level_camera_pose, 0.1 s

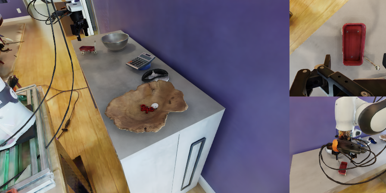R -419 345 1025, 0 100 -1, 22 1 98, 88. Camera 450, -4 64 77, 100 5 0
R395586506500600499522501598088

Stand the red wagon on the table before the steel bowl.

R395587507500600499522501597088
